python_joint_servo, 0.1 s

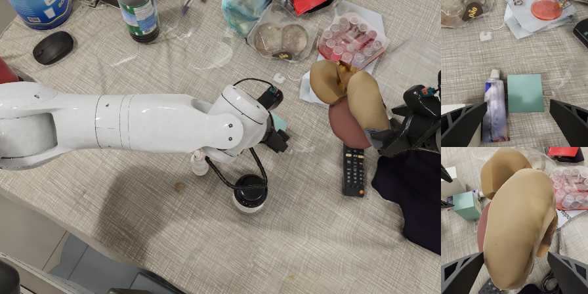R joints 2 -38 -33 -56 61 5 55, 542 -308 193, 25 51 -82, 90 -44 0, 67. L joints 43 -88 -19 -74 -101 35 71, 476 -104 102, 45 -10 -89, -23 -97 -1, 78. Camera 137 -177 951, 28 15 -95, 46 -89 0
right.servo_j([0.034, -0.664, -0.570, -0.976, 1.070, 0.095, 0.965])
right.gripper.move(0.067)
left.servo_j([0.746, -1.538, -0.333, -1.298, -1.761, 0.612, 1.235])
left.gripper.move(0.078)

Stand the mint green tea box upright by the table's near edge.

right.servo_j([0.028, -0.673, -0.568, -0.954, 1.073, 0.091, 0.972])
right.gripper.move(0.026)
left.servo_j([0.749, -1.561, -0.327, -1.283, -1.758, 0.605, 1.240])
left.gripper.move(0.077)
